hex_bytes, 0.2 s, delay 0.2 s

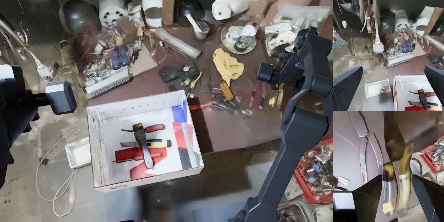R 399 779 414, 4 100 0, 93 -4 -37, 38. L -282 474 250, -10 63 77, 99 -3 15, 86. Camera 866, 0 92 39, 100 0 0

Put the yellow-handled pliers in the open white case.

71E70677D812792783B6B800800800800800800000
